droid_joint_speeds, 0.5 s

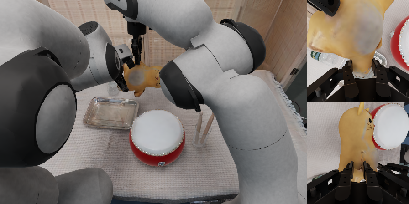R joints 48 38 -33 -66 27 82 69, 567 86 300, -31 4 -95, -94 11 31, 19. L joints 16 -12 -27 -147 -25 152 29, 491 152 223, 27 -17 -95, -88 -44 -17, 38. Camera -113 24 804, 65 0 -76, -2 -100 -2

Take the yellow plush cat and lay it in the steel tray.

[0.00, -0.01, 0.01, -0.01, 0.00, 0.00, 0.00, 0.36, 0.00, 0.00, 0.00, 0.00, -0.01, 0.00, 0.01, 1.00]
